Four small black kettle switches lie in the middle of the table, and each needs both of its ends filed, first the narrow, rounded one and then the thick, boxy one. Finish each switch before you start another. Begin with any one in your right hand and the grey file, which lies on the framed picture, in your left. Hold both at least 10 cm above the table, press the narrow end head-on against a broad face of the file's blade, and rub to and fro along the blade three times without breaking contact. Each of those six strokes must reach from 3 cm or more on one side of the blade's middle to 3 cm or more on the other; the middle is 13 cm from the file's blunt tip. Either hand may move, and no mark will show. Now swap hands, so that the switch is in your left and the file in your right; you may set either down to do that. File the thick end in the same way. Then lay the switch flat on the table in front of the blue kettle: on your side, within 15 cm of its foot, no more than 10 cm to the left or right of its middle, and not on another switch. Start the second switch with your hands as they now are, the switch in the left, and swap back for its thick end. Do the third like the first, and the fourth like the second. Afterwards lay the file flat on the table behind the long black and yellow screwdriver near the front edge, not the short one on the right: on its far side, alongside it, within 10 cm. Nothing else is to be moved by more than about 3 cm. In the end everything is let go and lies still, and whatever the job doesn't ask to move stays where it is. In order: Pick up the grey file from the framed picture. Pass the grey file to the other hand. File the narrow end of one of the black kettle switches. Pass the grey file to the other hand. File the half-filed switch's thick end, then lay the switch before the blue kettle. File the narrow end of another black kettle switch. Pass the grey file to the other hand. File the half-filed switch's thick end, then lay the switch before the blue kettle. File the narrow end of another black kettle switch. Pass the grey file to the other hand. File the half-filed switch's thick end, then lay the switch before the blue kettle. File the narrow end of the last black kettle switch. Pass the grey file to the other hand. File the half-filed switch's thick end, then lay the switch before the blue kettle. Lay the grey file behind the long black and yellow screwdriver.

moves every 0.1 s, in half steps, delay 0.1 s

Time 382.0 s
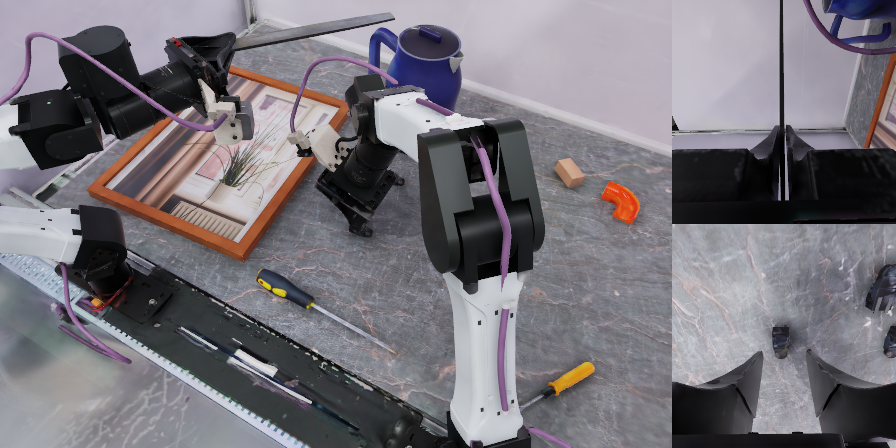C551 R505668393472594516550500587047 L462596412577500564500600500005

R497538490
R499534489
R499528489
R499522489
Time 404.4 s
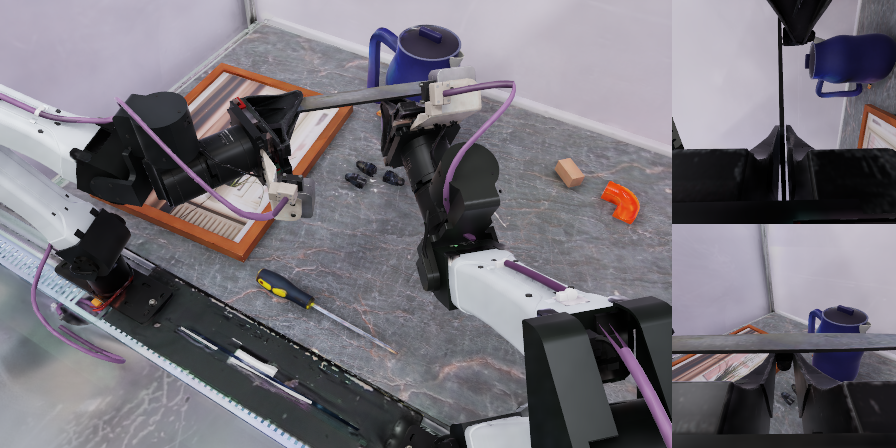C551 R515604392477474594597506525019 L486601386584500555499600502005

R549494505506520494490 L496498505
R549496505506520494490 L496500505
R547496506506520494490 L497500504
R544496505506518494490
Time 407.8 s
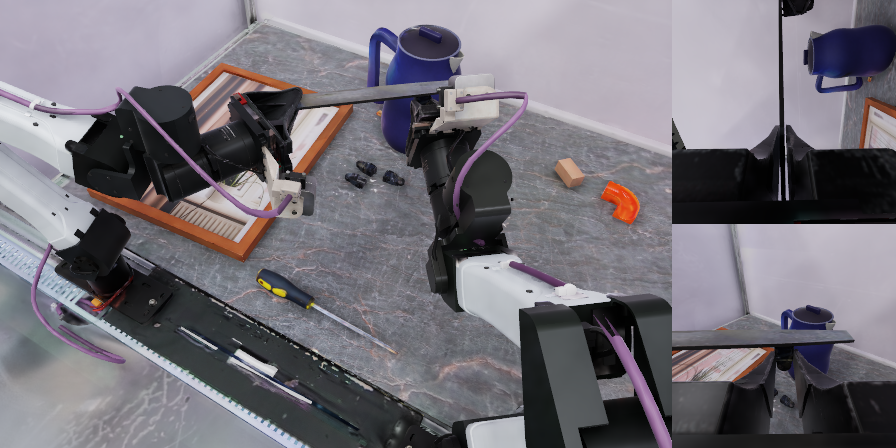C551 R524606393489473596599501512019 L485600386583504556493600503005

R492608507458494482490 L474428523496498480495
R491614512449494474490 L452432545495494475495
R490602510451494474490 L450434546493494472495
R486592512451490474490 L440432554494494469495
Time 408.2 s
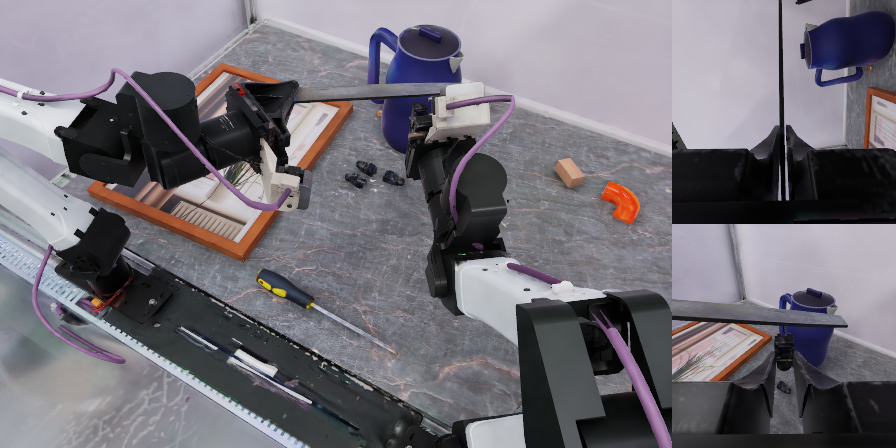C551 R524613393489483598599497511019 L483599390581509558486599504005

R487576514454490475490 L444444552495496471495
R484570516453488473490 L441454558497496474495
R485566510461488478490 L454460541498498476495
R484574509458488478490 L457462538499502478495
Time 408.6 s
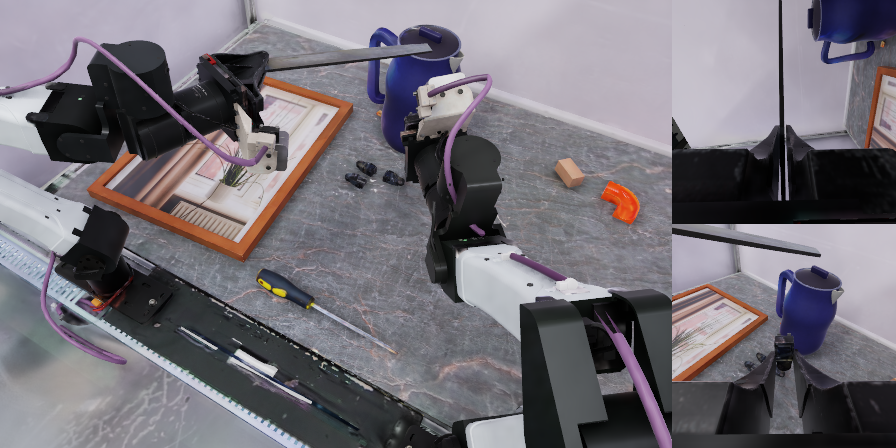C551 R524618396487496599598488513019 L473595400576507565489599502005

R483584507453486478490 L458462539499502478495
R482584512450486475490 L450462550501502477495
R482572505457486480490 L458458539502502474495
R481578503453484478490 L461454533503504473495
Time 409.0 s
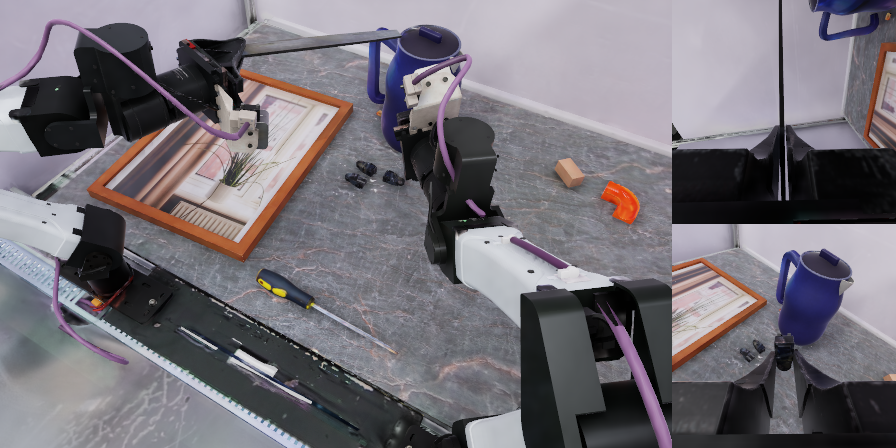C551 R524622398485509598597481517019 L464596410572509569488599499005

R479584503450482475490 L464452534503506473495
R480582504451482477490 L468452534504508475495
R477586504444478474490 L472448527506506474495
R475594500441474471490 L491442505510512472495
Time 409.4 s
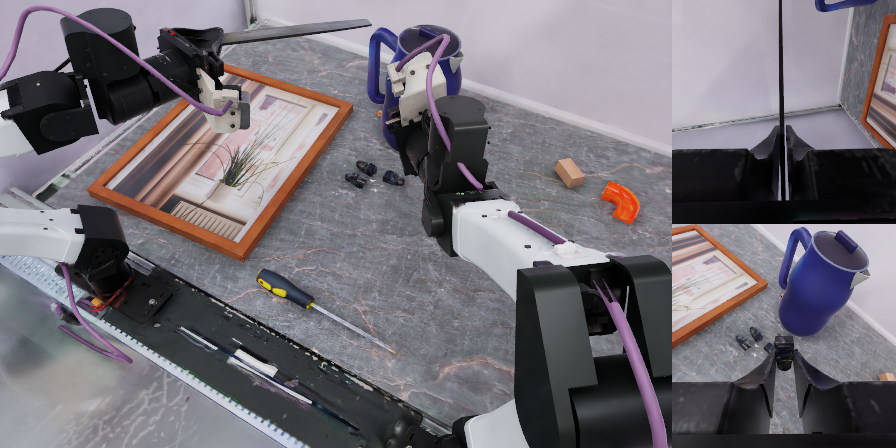C551 R523626402483523596594475522019 L456598418567512573487599495005

R471598502435470470490 L509436488513516470495
R471604498432468469490 L510432485514514467495
R472608490429466471490 L505430488514510467495
R473608485427466472490 L502430492515506469495
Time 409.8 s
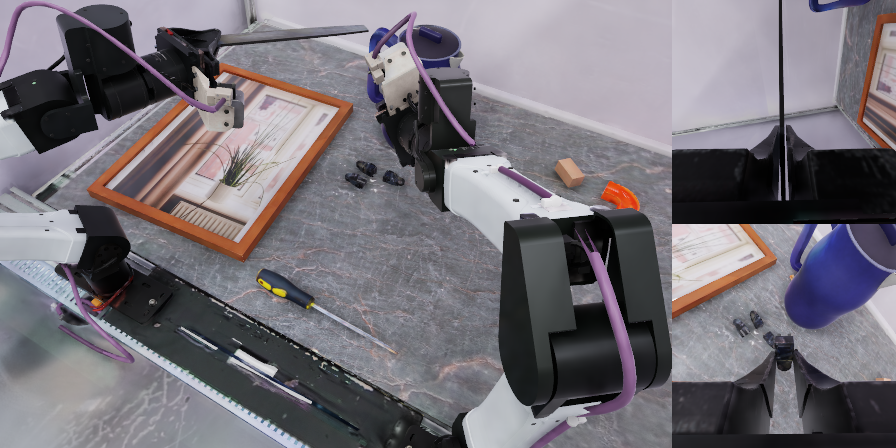C551 R521632408480543588588468536019 L456599419570514570486599494005

R473606481428464474490 L501430493515504469495
R473604476427462476490 L499430494515504469495
R474604469427462479490 L499432494515504469495
R476602465426460482490 L500434496513502470495
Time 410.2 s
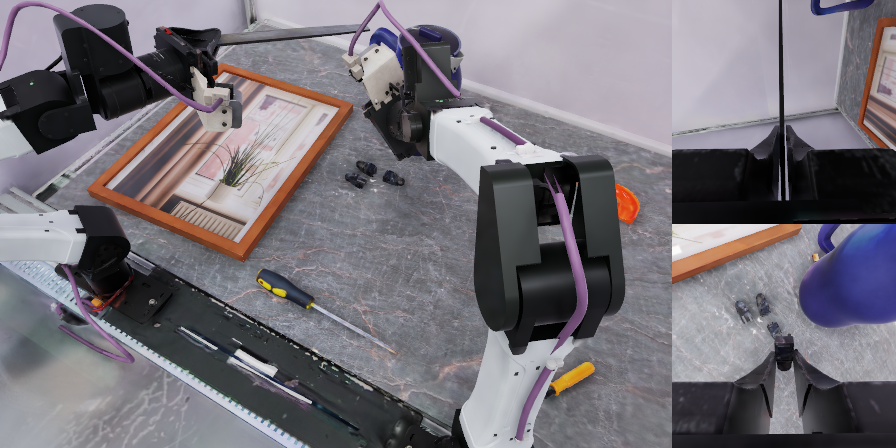C551 R519641414478564573578467553019 L456598418571513569487599494005

R477600458425460484490 L502440499513500474495
R477594451427460488490 L503450501512500480495
R480580440436468492490 L502458503509500483495
R483570432440470494490 L501466502508500486495
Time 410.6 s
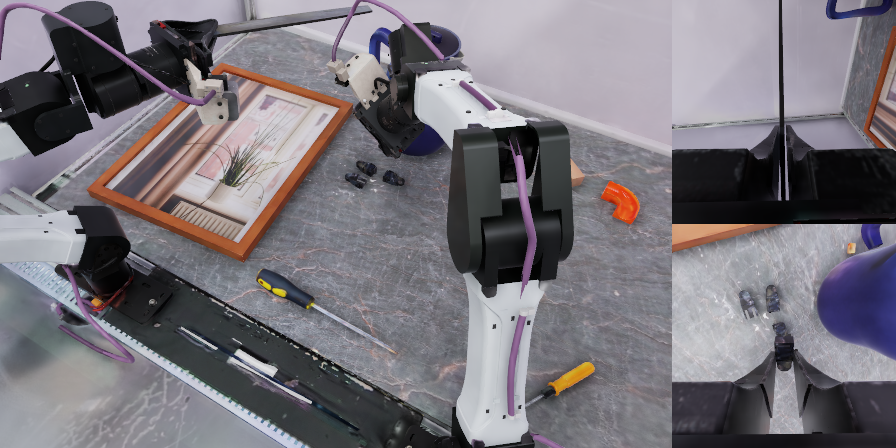C551 R517651419476580554567473569019 L456594418572506569495600497005

R485560428445474496490 L503474501506500490495
R483550436449476499490 L501484502504500495495
R485550435453478501490 L501492502
R484548434454480503490
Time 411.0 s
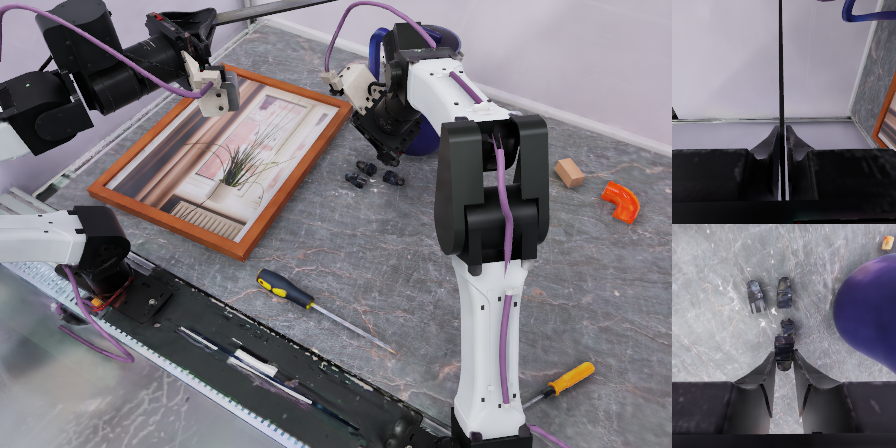C551 R517656418475588541560480578019 L456591418573500569500600500005

R486544433455482502490
R486540437456482504490
R486538437456482504490
R486534434459486504490
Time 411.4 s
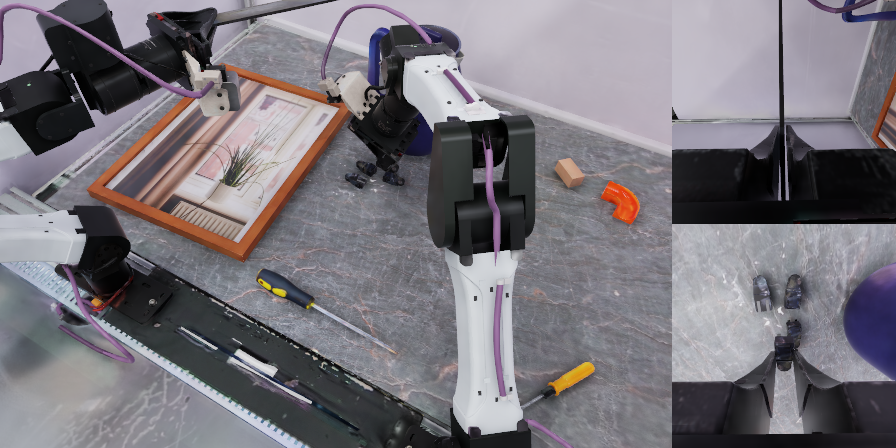C551 R517659418475591533555485582019 L456591418573500569500600500005

R487528432463490504490
R489524431466492505490
R487518439470494508490
R488516441472494507490
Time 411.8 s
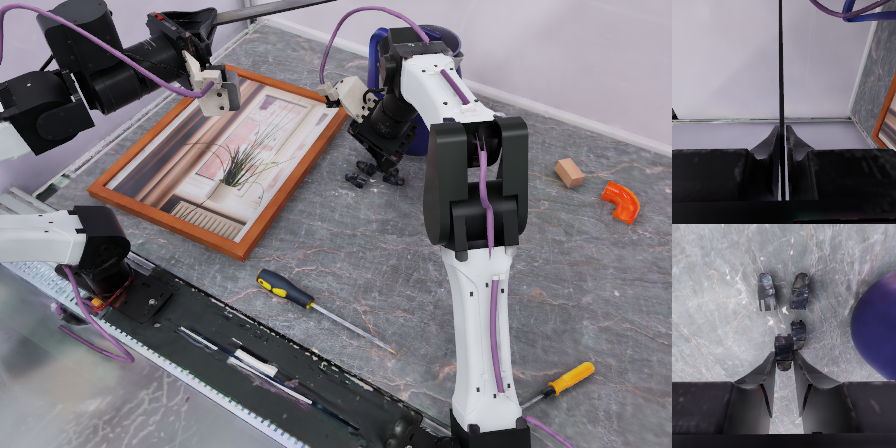C551 R517661417475593528552489584019 L456591418573500569500600500005

R486516442472494507490
R488516445473494506490
R492514452477496504490
R496512459480498502490
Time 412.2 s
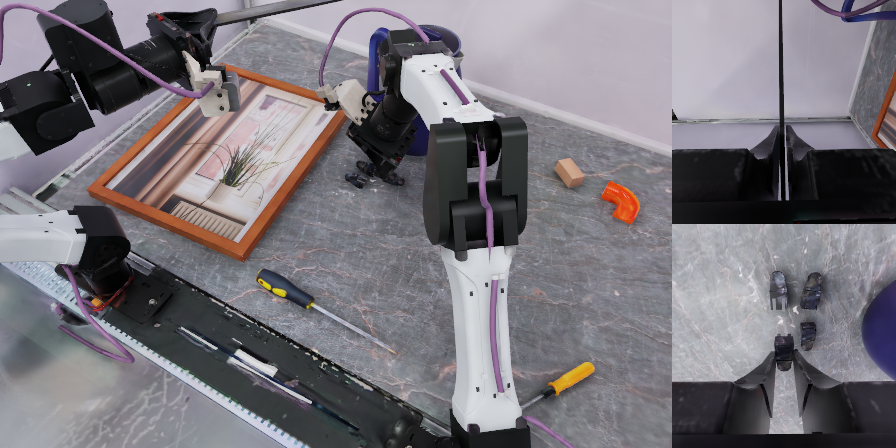C551 R515662415472593523551494586019 L456591418573501569499600500005

R500508468486498499490 L499496498
R502504478490500499490 L499494498
R502502487 L499496498
R502500495
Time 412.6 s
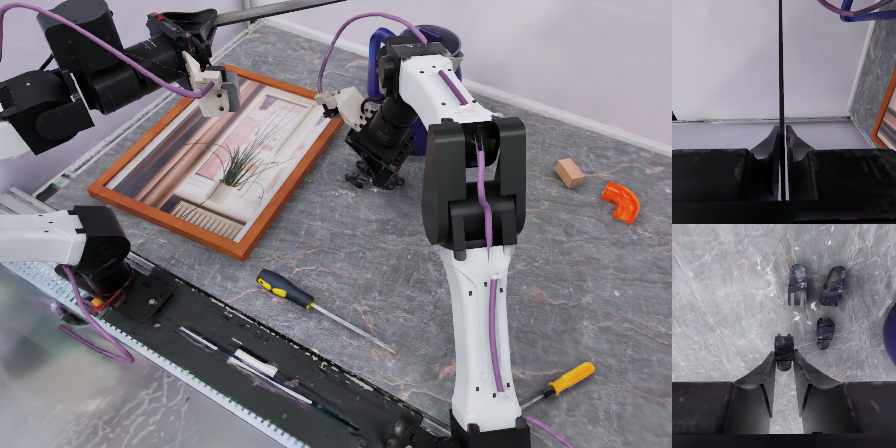C551 R515663410471594516550501587019 L456591418573501569499600499005

hold
hold
R502500503
R502500503
R502500503
hold
R502498503
R502500503
R502500503
R502500503
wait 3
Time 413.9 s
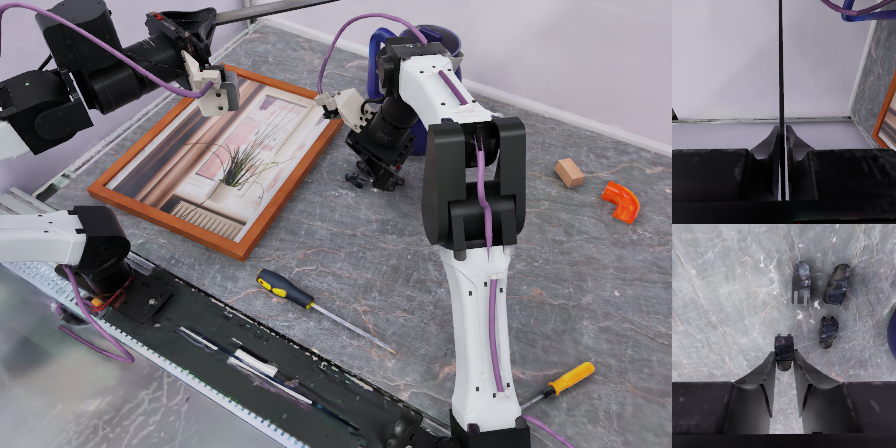C551 R515663410471595515550501587019 L456591418573501569499600500005

R502508503
R504516503
R505526504
R505536502
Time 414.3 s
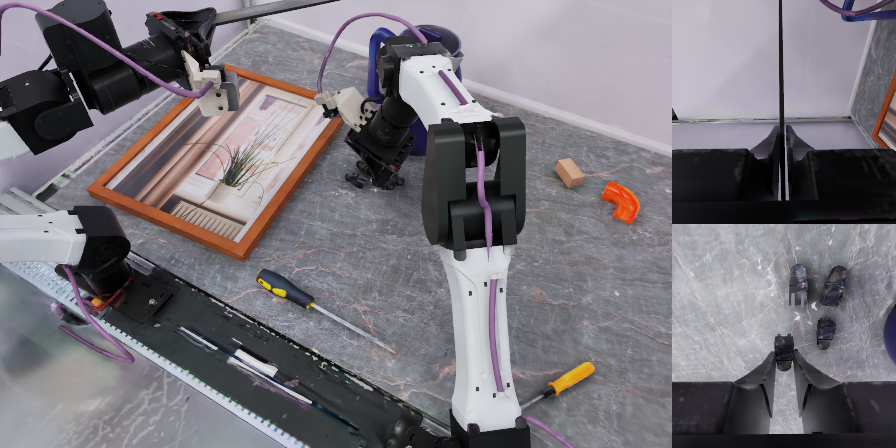C551 R515663411471594517550500587019 L456591418573501569499600500005

R508542498
R508546493
R508540493
R509536495
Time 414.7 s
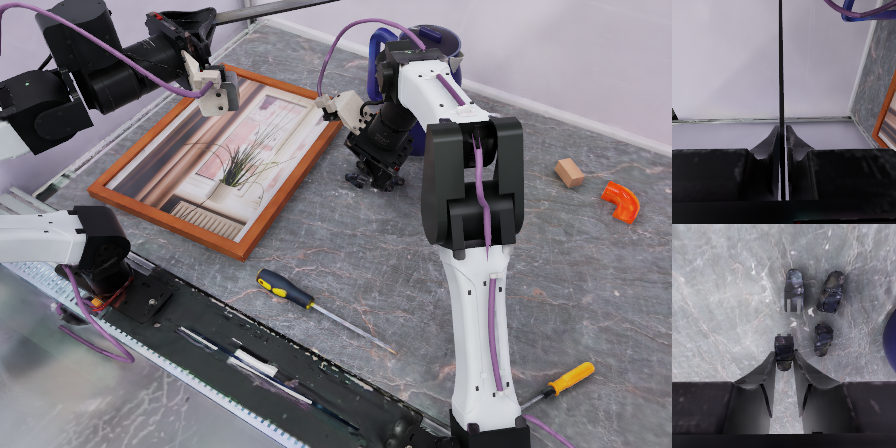C551 R515666412471594518550499587019 L456591418573501569499600500005

R509534495
R510536494
R511536491495500498490
R510530490495500498490
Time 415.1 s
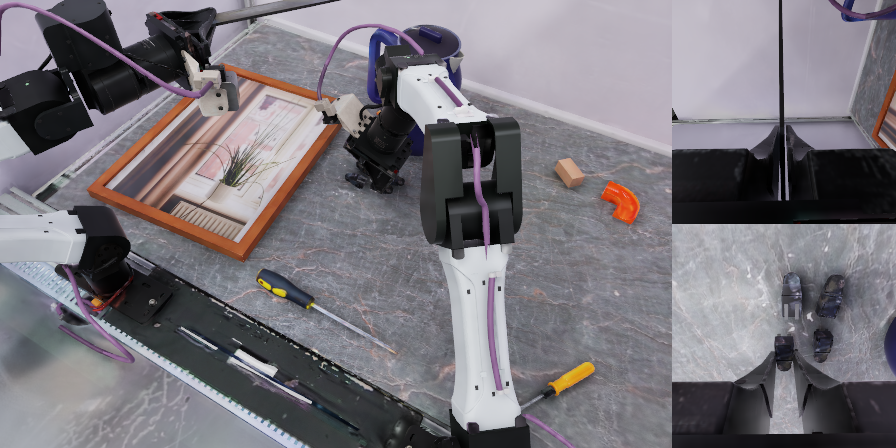C551 R514668413471594518550499587019 L456591418573501569499600500005

R510524490
R510520490
R510520490
R509520488495500498490
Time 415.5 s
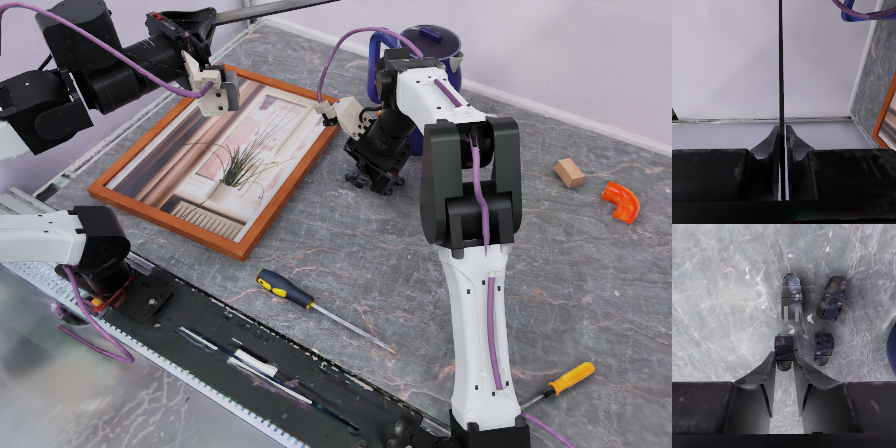C551 R514670413471594518550499587019 L456591418573501569499600500005

R508518489495500498490
R505512493
R505504497
R504502500
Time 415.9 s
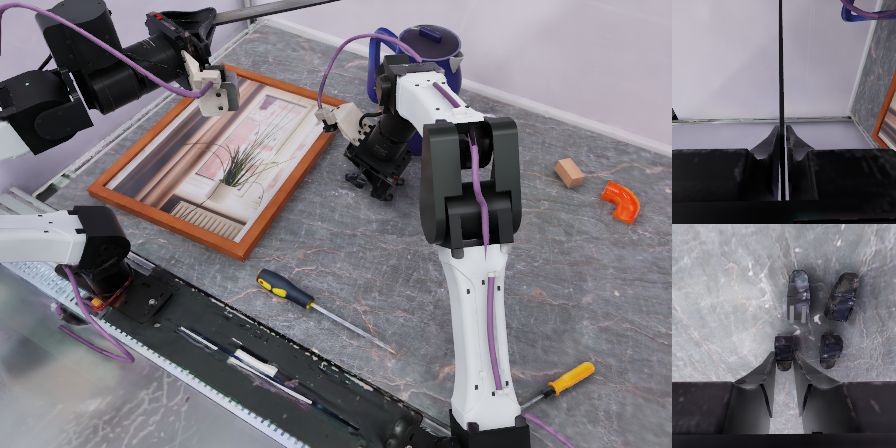C551 R515672411471594516550501587019 L456591418573501569499600500005

R504500500
R504498500
R504498500
R503498501
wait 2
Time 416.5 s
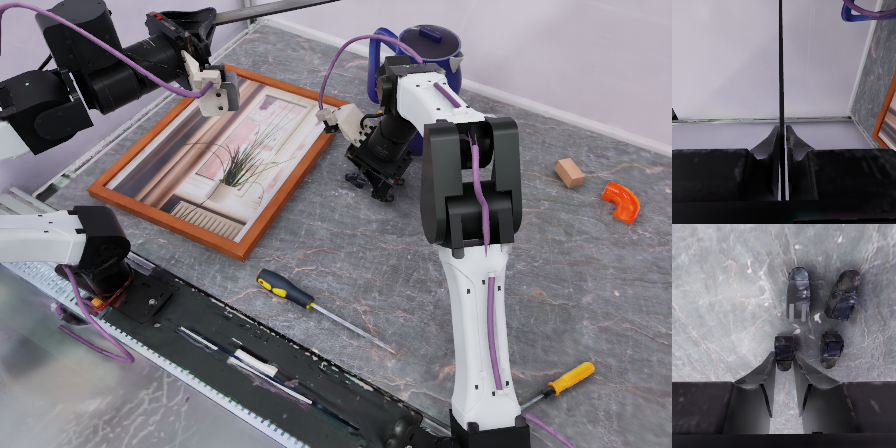C551 R515672411471595516550501587019 L456591418573501569499600500005

hold
R500498500500500500520
R500498500500500500520
R500498500500500500519
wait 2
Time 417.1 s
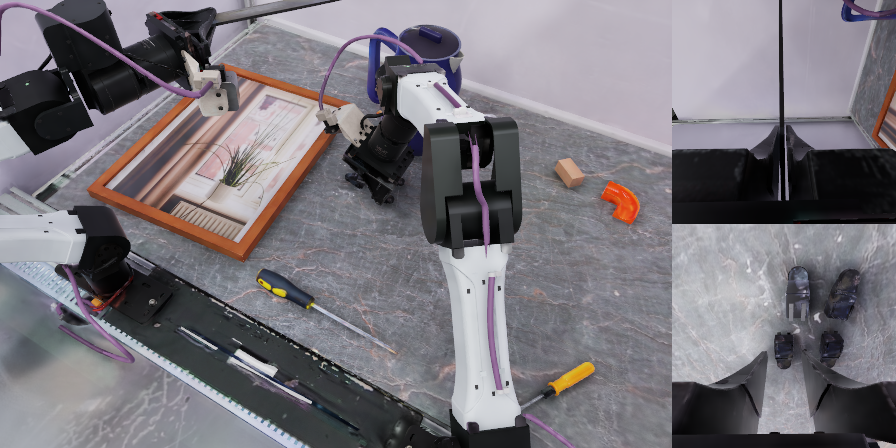C551 R515672411471595516550501587038 L456591418573501569499600500005

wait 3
R500496500
R500476500
R500456500
R503430489501500502524
R506410478504500503524
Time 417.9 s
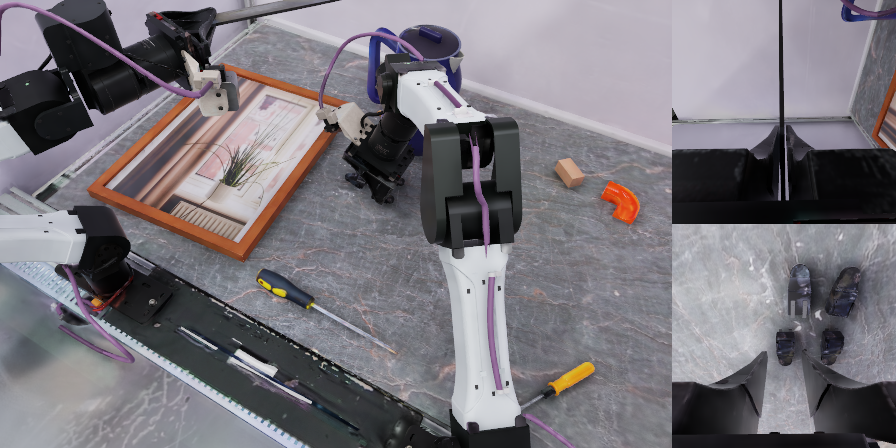C551 R515670411472595515550501587041 L456591418573501569499600500005

R508422473502500503518
R512410455506500506500 L504512500500504500495
R514404442508500507500 L509524500500510500495
R515406423508500510500 L514534497499514498495
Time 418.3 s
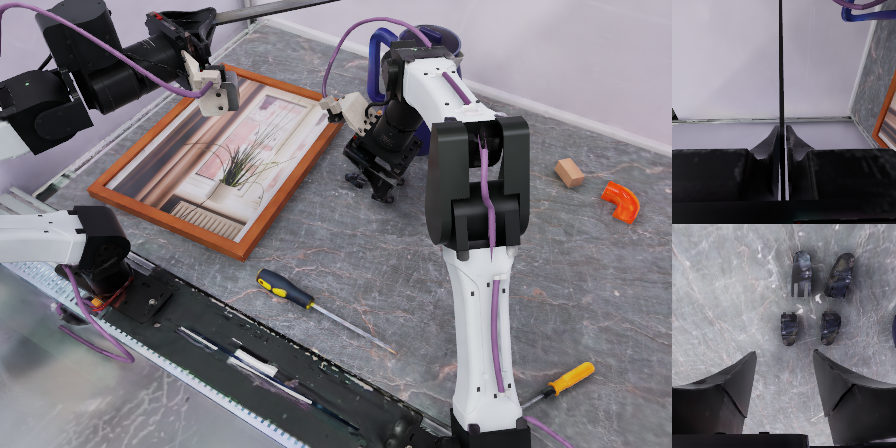C551 R517663407472595514551502586061 L456591418573500568499600500005

R508422448510500510500 L513532495500514500495
R504428450511500512500 L522544490500522500495
R505434447510500513500 L529554486501530497495
R508434432508500514500 L533570486501536497495
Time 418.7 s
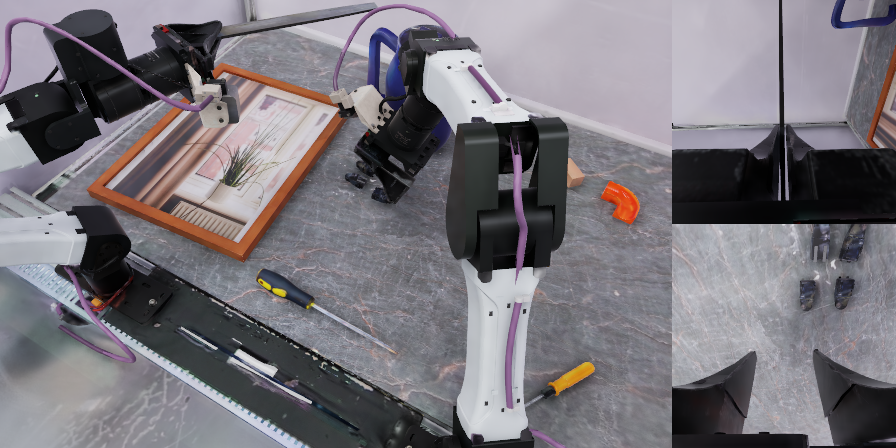C551 R521654398471594517552501585061 L457597418576501565499600499005

R503436448510498513500 L531554485501532497495
R503430448512498514500 L537550480503538496495
R501434440510498513500 L539544476503540494495
R506438424508498514500 L542558477503544494495
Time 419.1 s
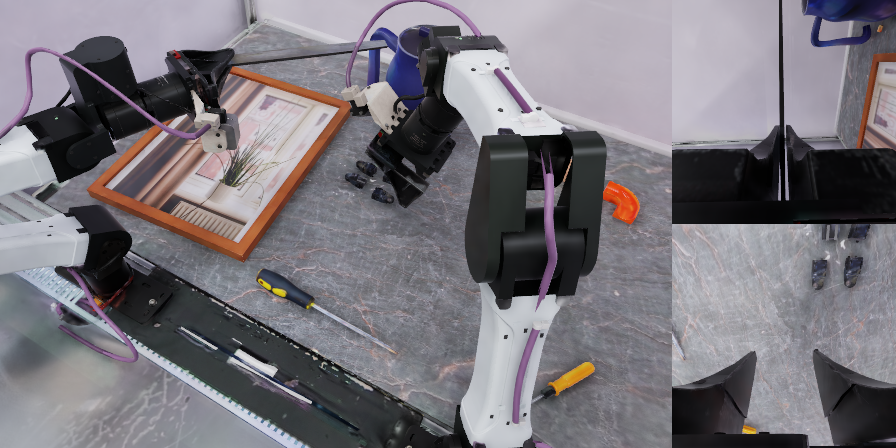C551 R524646390468593520553500585061 L460607418583502555498600499005

R503444439507498512500 L537550480501536497495
R502440437507498512500 L542550472500538496495
R501440436505496513500 L545540466502540495495
R503444418503496514500 L549550464503542494495
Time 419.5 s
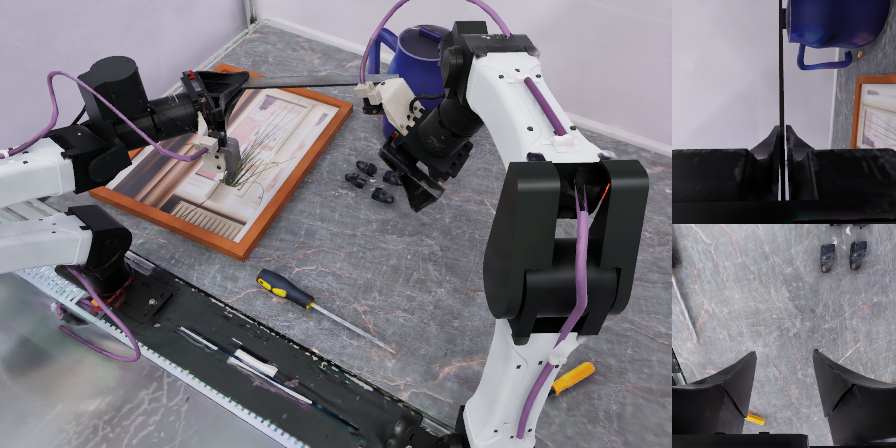C551 R527638382466591524554498584061 L464617417591502542498600498005

R501452431502496512500 L537542472500534496495
R497442433503496514500 L544536464500534496495
R492438436503496514500 L553520455503536494495
R493434429502496515500 L563524449503540494495
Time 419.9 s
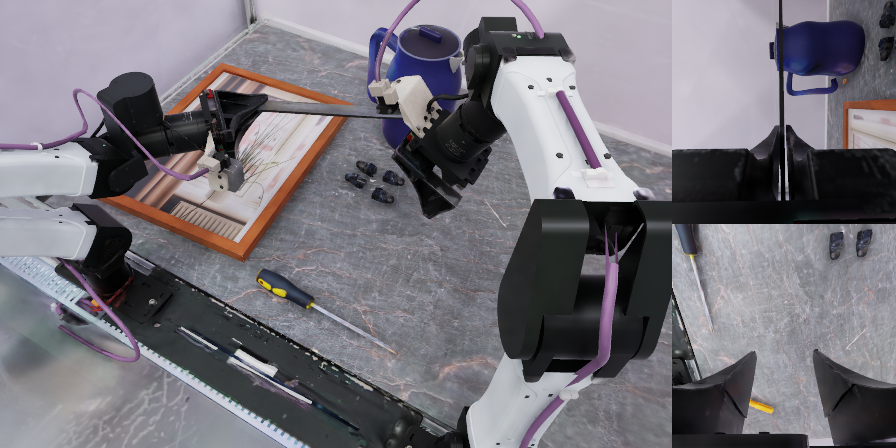C551 R529631373464590526554498584061 L470624414596502528498600498005

R477422454504498516500 L571530438500544496495
R458416482506498515500 L573524434500544496495
R448416508507496517500 L569510434502542495495
R436438533504498516500 L565498436502540495495
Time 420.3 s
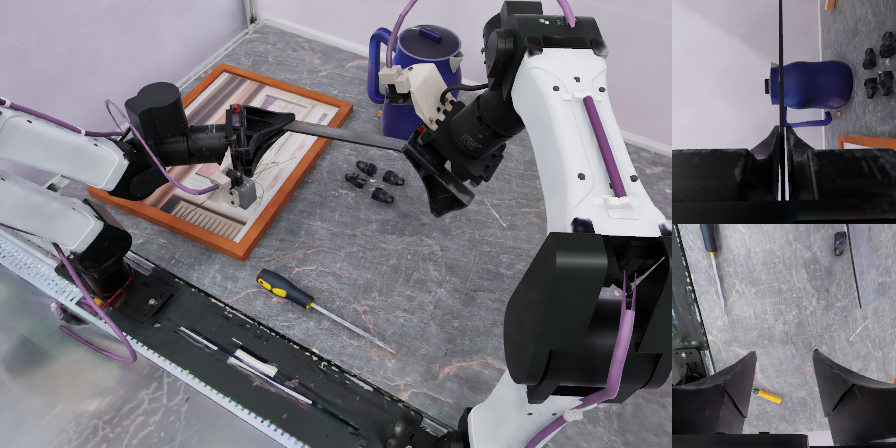C551 R529621368461588529555497584061 L481630407600502509498600498005

R427466542498498517500 L561490445502536495495
R429484549495500516500 L559482454502532492495
R437486544497502515500 L552482462502528495495
R445484537501502513500 L536490471500522496495
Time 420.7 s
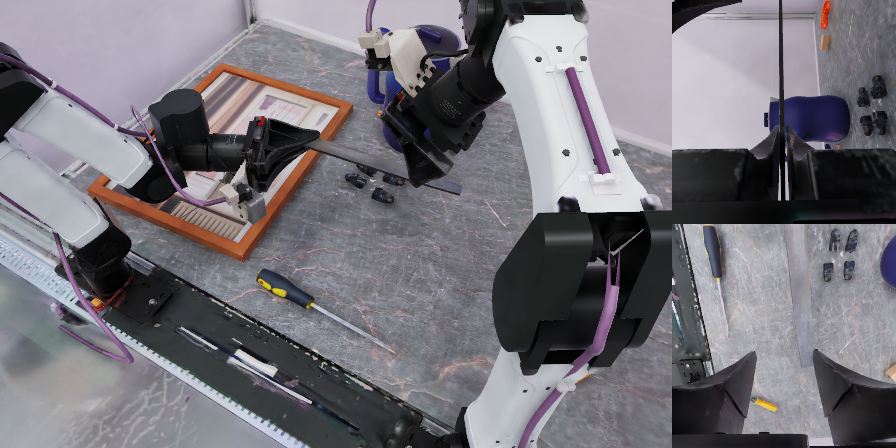C551 R522616375458586529554498584061 L490631399600501493499600499005

R451484532503502514500 L524492477499516498495
R455486530505500513500 L518494483497512499495
R457488530505500513500 L516498487497510502495
R462486530506498510500 L515500490497510502495
